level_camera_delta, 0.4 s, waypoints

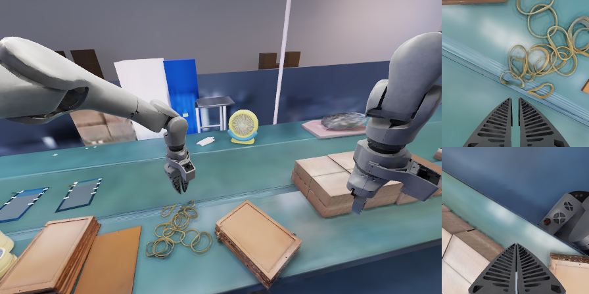R 369 427 350, 18 97 14, -74 22 -64, 0. L -195 545 581, -10 99 13, -77 1 -63, 13. Base. Camera 632, -2 50 87, 100 4 0

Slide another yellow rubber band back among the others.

R500501500501499501500 L512506501499500499501 B500500499
